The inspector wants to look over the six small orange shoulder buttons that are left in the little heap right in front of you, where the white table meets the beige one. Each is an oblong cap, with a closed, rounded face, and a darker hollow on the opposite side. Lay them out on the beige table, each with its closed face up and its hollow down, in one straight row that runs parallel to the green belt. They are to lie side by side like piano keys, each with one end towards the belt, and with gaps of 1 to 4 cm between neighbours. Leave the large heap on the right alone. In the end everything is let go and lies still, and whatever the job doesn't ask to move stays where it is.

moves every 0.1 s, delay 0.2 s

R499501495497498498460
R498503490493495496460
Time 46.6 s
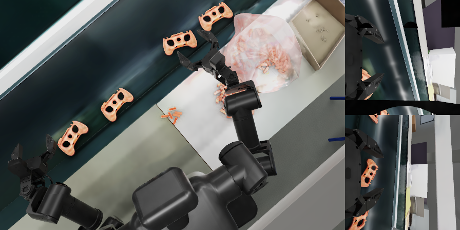C587 R505805339430528566568499573108e573796213 L357811244472560575594503533108e434803151

R497502483489492495463e528490520
R497503478486491494477e530488526
R497505472485491493493
R495505469484492494500
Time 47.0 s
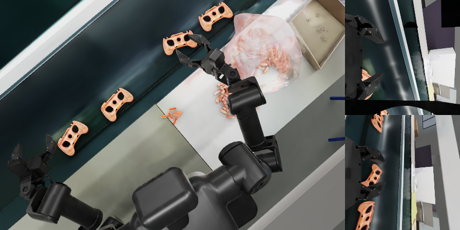C587 R504807332426542553561507579068e579794218 L357811244472560575594503533108e434803151

R494504468483494495500
R494504469483496496500
R493505470482499496500
R493506470482501495500
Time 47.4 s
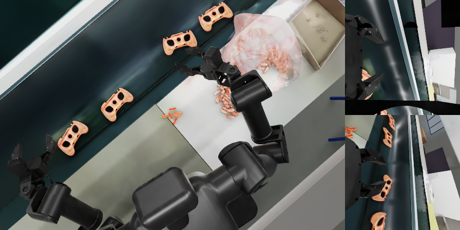C587 R502812318426559532555525580067e582792227 L357811244472560575594503533108e434803151

R491504471484504495500
R498510467482506492500e519483528
R498514459480509489500e528477524
R499515452478512487500e538469522
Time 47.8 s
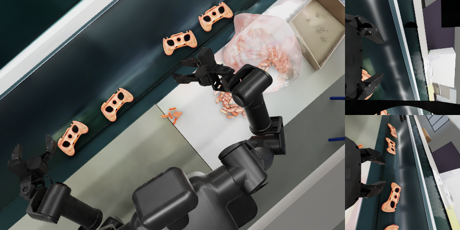C587 R498815308430568523559536573067e582791235 L357811244472560575594503533108e434803151

R500519446476515484500e539467520
R504527440474517480500e532471518
R508527450478512482500e520480513
R508529451481510482500e510487512
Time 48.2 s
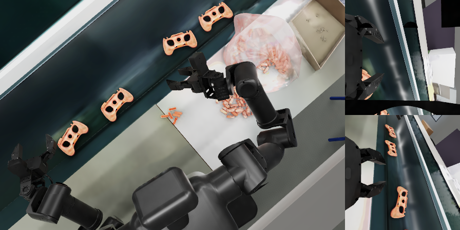C587 R494816299439577520570540559067e589785241 L357811244472560575594503533108e434803151

R500523461488508485500
R495512474493504491500
R494508479494504492500e498494516
R497507484495506490500e497491522
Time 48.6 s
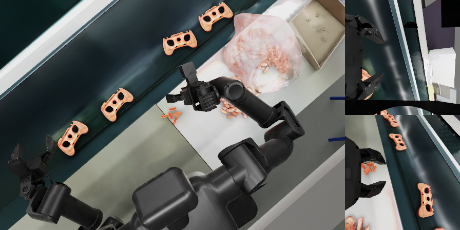C587 R496826283459591509585534541067e592781245 L357811244472560575594503533108e434803151

R497507482495504490500
R496505486495504490500
R496504489494504491500e488494525
R495503490495503492500e495481535
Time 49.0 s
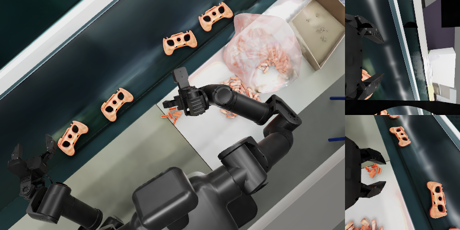C587 R496829278472596506591524532067e590780251 L357811244472560575594503533108e434803151

R500503496498502493500
R499502495497502492500
R499502494494504489500e486466547
R501502498496503488500e483465545
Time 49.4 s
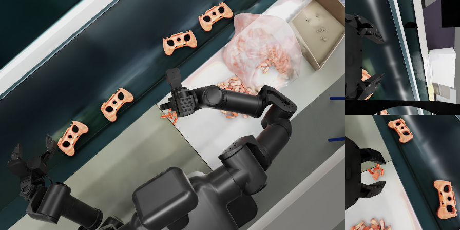C587 R495830273484599499596515525067e586774263 L357811244472560575594503533108e434803151

R501501501497502489500
R499501498496502490500
R499500502498502494500
R500499503
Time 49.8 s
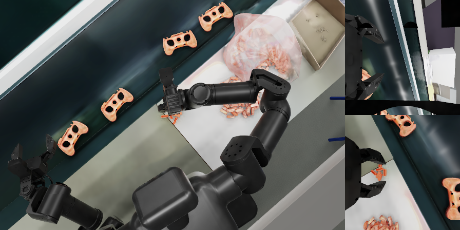C587 R495831271500600491598502520067e580765276 L357811244472560575594503533108e434803151

hold
hold
hold
hold
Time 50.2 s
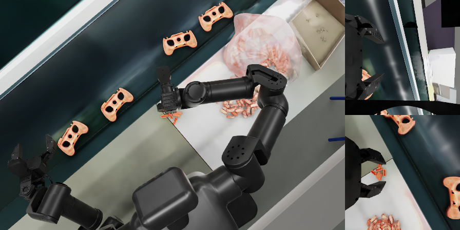C587 R495831272501600491598500519067e578763279 L357811244472560575594503533108e434803151

R500502501500499500478
R499504502500497500478
R499506502500497500482
R498507501500497500493e497489508
R499507500e497486509
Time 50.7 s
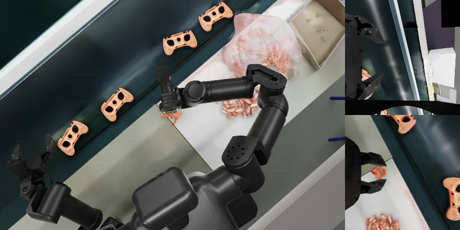C587 R495832272502600491598500521049e577762279 L357811244472560575594503533108e434803151

R501506503
R500505502
R500505500
R499503500e499491506
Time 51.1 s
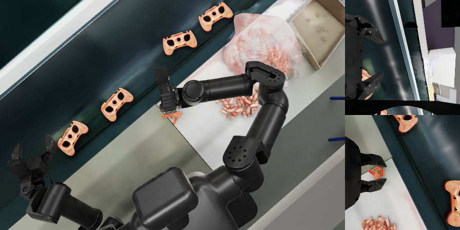C587 R495835272502600491597500523046e576759281 L357811244472560575594503533108e434803151

R499502500e498488507
R500500502501500500479
R500500501500500500479
R500500500500500500484
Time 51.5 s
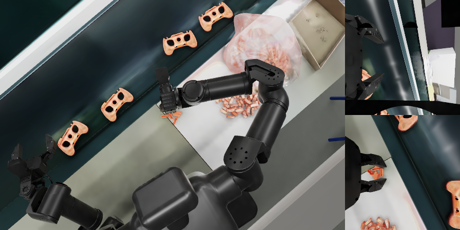C587 R495836272502600492597500523041e576757283 L357811244472560575594503533108e434803151

R499500500500500501494
R499500500500500500495
R500500501500500500495e499496502
R500500500500500500495e499496502
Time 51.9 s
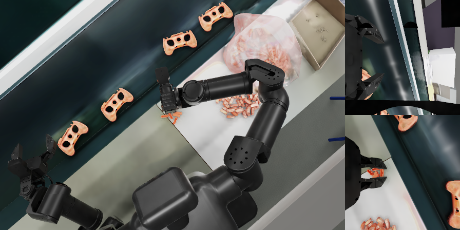C587 R495836272502600491597500523030e576756283 L357811244472560575594503533108e434803151

R500500500500500500505
hold
hold
R500495500
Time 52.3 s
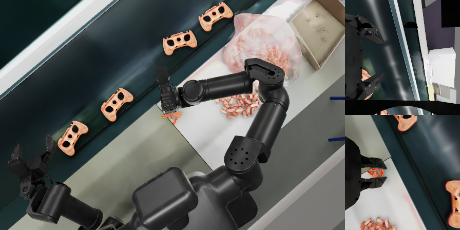C587 R495836272502600492597500523030e576756283 L357811244472560575594503533108e434803151

R500491500
R500487500503497501500
R499485501505493502500
R498488499507488503500e499486506
R497491499509484503500e499486506
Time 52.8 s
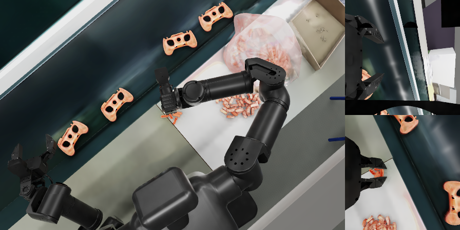C587 R495832272502600494596500528030e576754284 L357811244472560575594503533108e434803151

R497495496510482504500
R495497494510482505500
R496498491509482505500
R496498491508482506500
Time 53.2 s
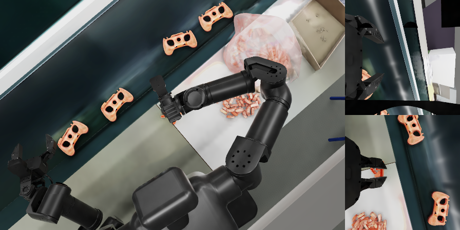C587 R493830271496600506588500547030e576751285 L357811244472560575594503533108e434803151

R496499492508482507500
R497499492508483507500
R497500490507483507500e509492499
R497500490506482507500e510491498
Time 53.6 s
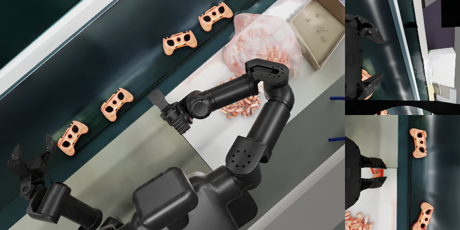C587 R491829269484597517574501568030e579750284 L357811244472560575594503533108e434803151

R497499492506482507500
R497499493506483508500
R498499492505483508500
R499500491504483508500
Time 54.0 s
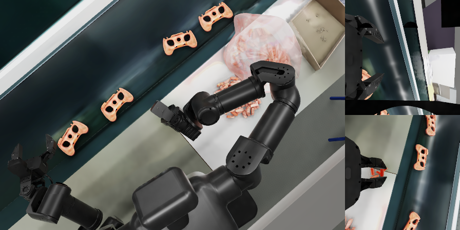C587 R488828265468593520554501584030e584747283 L357811244472560575594503533108e434803151

R498501491504483509500
R499501491504483509500
R500502490502483509500
R500502490502484509500
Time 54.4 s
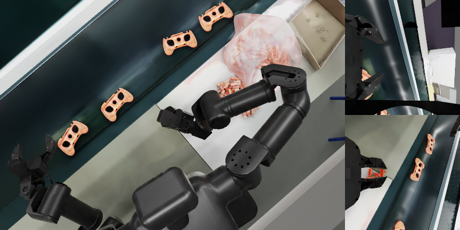C587 R485827262449585515528500596030e592743278 L357811244472560575594503533108e434803151

R500502491501484509500
R499502490500483509500
R500503493500484509500
R500503492499484509500
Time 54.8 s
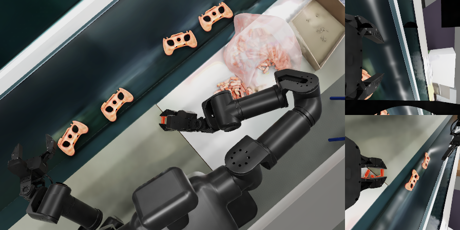C587 R483827258436577503505500600030e599739273 L357811244472560575594503533108e434803151

R500504492498484509500
R499504493498484509500
R500505494498484509500
R499504493497484509500
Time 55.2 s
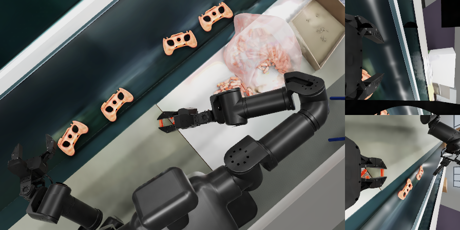C587 R482827254426565483478500597030e602737270 L357811244472560575594503533108e434803151

R498504493496483509500
R498504494496483509500
R499508497496484508500
R499511497496486507500
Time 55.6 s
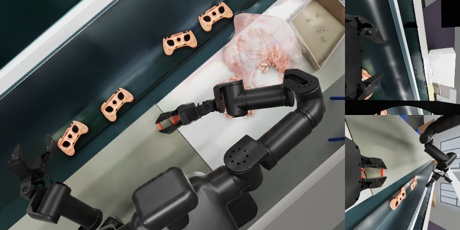C587 R480827251424554464457500590030e600740272 L357811244472560575594503533108e434803151

R499511498497490505500
R500510498497492503500e490518502
R501509498497492503500e490518500
R500508500498494503500
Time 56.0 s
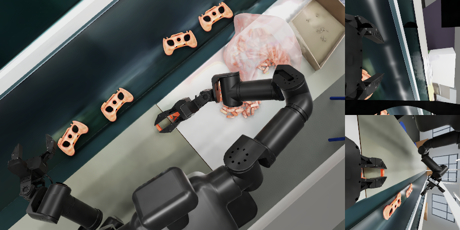C587 R480830250428545448441500581030e594747275 L357811244472560575594503533108e434803151

R500508500499497501500
R500506500
R500503499500499500515
R501501499500500500515
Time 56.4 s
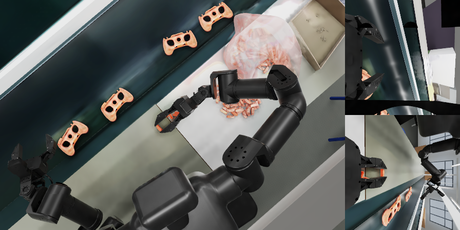C587 R480833249430542442436500577030e591753276 L357811244472560575594503533108e434803151

R501500499500500500512
R501500500500500500505
hold
hold
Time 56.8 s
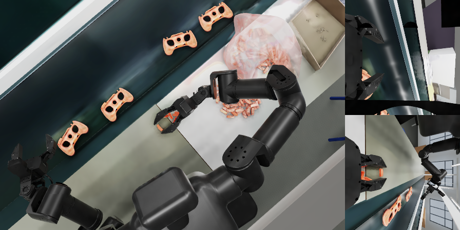C587 R480833250430542442436500577043e591753276 L357811244472560575594503533108e434803151

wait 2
R500498500504499496500
R500495500508499491500
R498492501511500488500
R497493501513500487500
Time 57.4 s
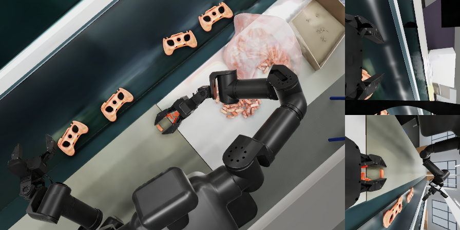C587 R481833249434549443435502576044e592750276 L357811244472560575594503533108e434803151

R496494500514500486500
R495494500514499486500
R495494499514499486500
R495495499514499486500
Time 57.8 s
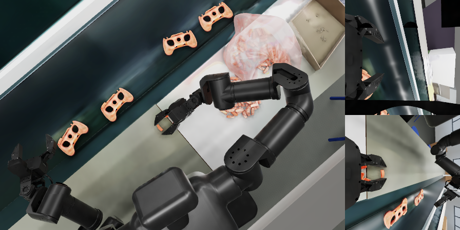C587 R481834249448572455436502577044e592745278 L357811244472560575594503533108e434803151

R494494497513499487500
R494495498513498487500
R494497498513498486500
R494498499514498486500e437525516
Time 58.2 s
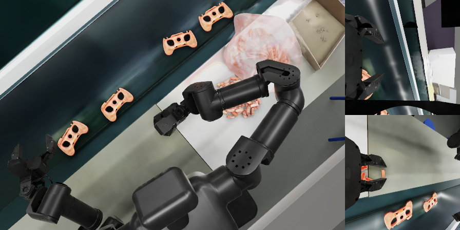C587 R481834249463588468437502577044e583747283 L357811244472560575594503533108e434803151

R493498498514498486500e430529509
R494499495512499486500
R494502496512499487500
R493503502513499487500
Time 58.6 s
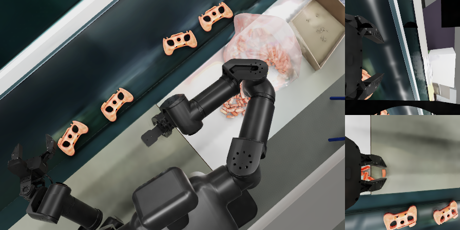C587 R482835248488598487436502577044e555753289 L357811244472560575594503533108e434803151

R498503506511499489500e440468505
R499502506510499490500e447470500
R499501507510500490500
R499501504506500494481
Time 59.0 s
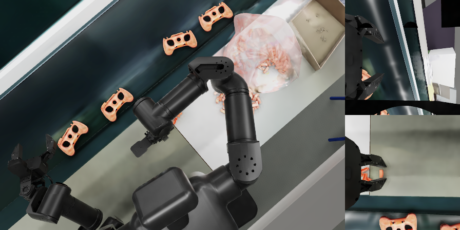C587 R480836248500600499435501576044e533748291 L357811244472560575594503533108e434803151

R498501503502500498481
R500500502500500500485e497486502
R500500501500500500493e497486502
R501500503501499500495
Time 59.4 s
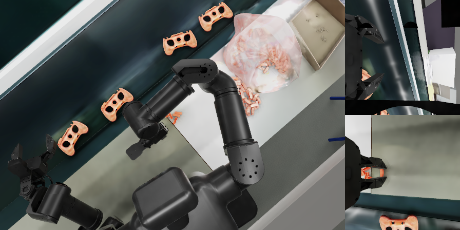C587 R480836249507600505436501576031e523743289 L357811244472560575594503533108e434803151

R500500501501499500495
R500500499500500500495
R500500499500500500505
hold
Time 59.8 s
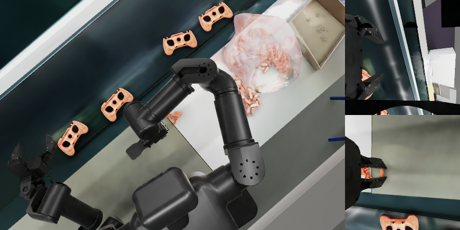C587 R480836249506600506435500576030e523740290 L357811244472560575594503533108e434803151

hold
hold
hold
hold
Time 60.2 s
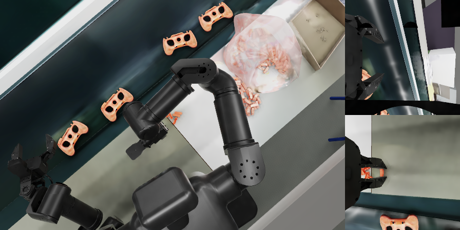C587 R480836249507600506435500576030e524740290 L357811244472560575594503533108e434803151

R500495500496500504500
R500491500492500509500
R500491501489501513500
R501493498487501515500e569488511
R502494498486501516500e574483505
R505496503488500515500
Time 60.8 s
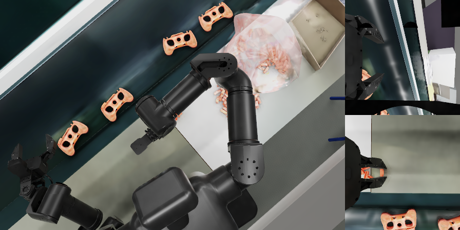C587 R479834249493600493435500576030e540741293 L357811244472560575594503533108e434803151

R506498503488501515500
R506499501487501515500
R506500502486502514500
R507502502486502513500
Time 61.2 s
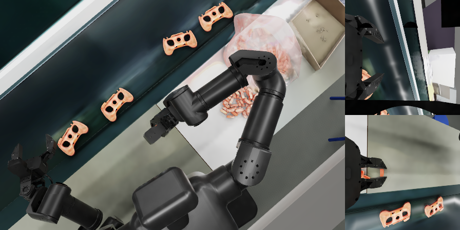C587 R478831249470592475434499575030e568737291 L357811244472560575594503533108e434803151

R506503504487502514500
R506504503487502514500
R506506503486502514500
R505507503487501514500
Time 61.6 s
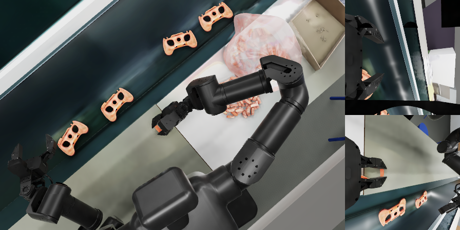C587 R479830248448574457435499576030e587739283 L357811244472560575594503533108e434803151

R506510503487501513500
R505512502487501513500
R504512501488501511500
R504512500491500509500e490525498
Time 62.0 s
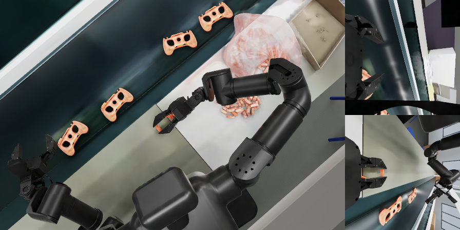C587 R479830249436554446435499576030e590743280 L357811244472560575594503533108e434803151

R503507500495500504515e496516497
R501504500498501501515
R499500501500501500512
R500501501500501500505
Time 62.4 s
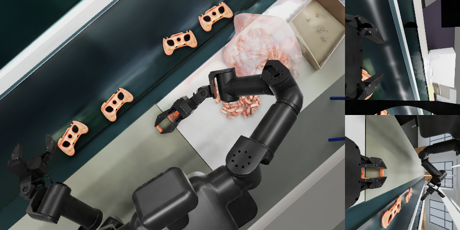C587 R480833249431541441435500576039e587750280 L357811244472560575594503533108e434803151

hold
hold
hold
hold
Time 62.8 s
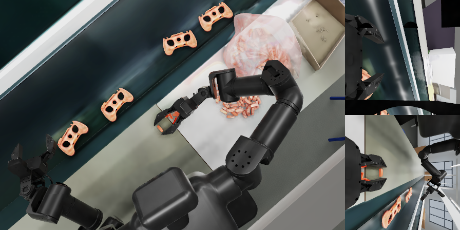C587 R480833249430541441436500577044e587749280 L357811244472560575594503533108e434803151

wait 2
R500496501
R500492500
R500488500503500497500
R499487501506501494500
R500487504509502490495
R501490505512502486495
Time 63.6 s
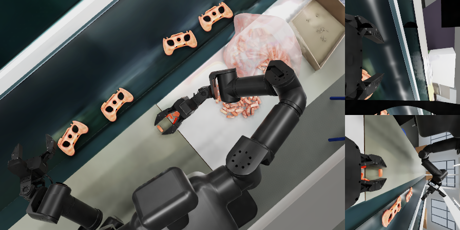C587 R481831249432547444437501577044e590746279 L357811244472560575594503533108e434803151

R502492507513502486500
R502492508513502486500
R504496509513503485500
R503494507512503486500
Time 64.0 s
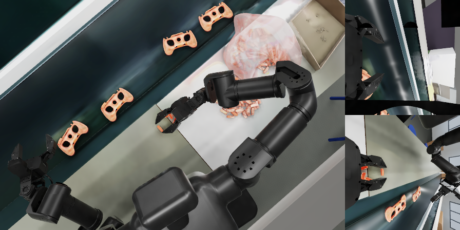C587 R482830251441567454440502580040e594739278 L357811244472560575594503533108e434803151

R503496507512502486500
R503496507512501485500
R503497507511501485500
R502497507511501485500e457507523
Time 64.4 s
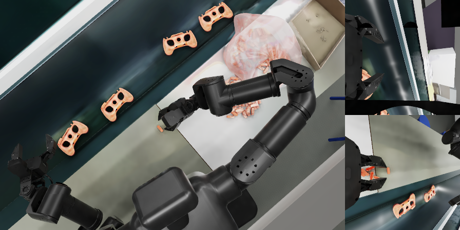C587 R486830256460587472445501584040e588737282 L357811244472560575594503533108e434803151

R503499507512502484500e449511523
R501499504510501486500
R499499502506500491500
R500500505506501490500
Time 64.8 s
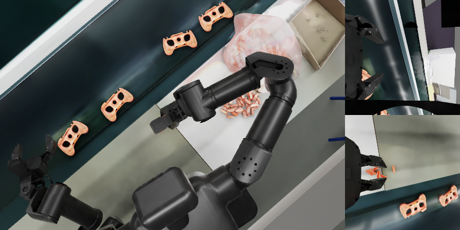C587 R489830259478596486448501586040e574739289 L357811244472560575594503533108e434803151

R504502505508502487500
R499501502506501490500e457496507
R499501502506501489500e452486506
R504500508509502484500
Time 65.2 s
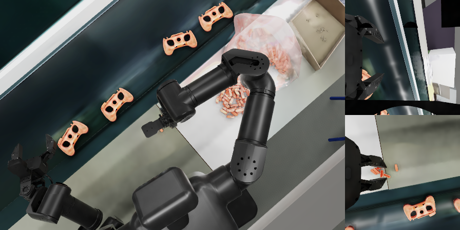C587 R489831260494600496450501587040e553741293 L357811244472560575594503533108e434803151

R502500506509502485500
R502501506508502488500
R502501505504501493500e473478498
R501500504502500497500e489485499
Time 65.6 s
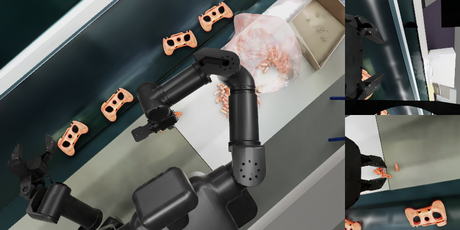C587 R490831261511599506453500588040e537736294 L357811244472560575594503533108e434803151

R500499504
hold
hold
hold
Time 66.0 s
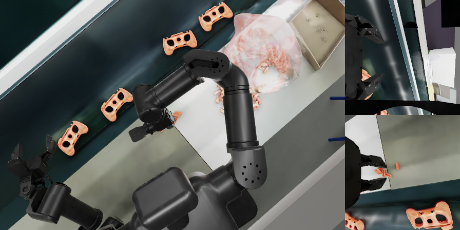C587 R491831262515598508454500589040e531731293 L357811244472560575594503533108e434803151

hold
R500503500
R500506501
R500505501
R501505500e497488500
R501507500e496485500
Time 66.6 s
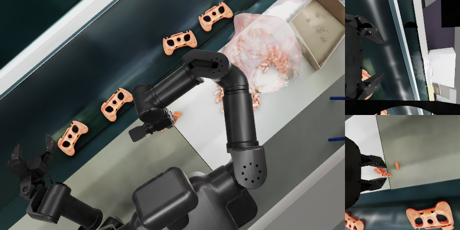C587 R491832262516598509454500589040e530731293 L357811244472560575594503533108e434803151

R501505503
R501504502
R500505500
R501504499e497490499
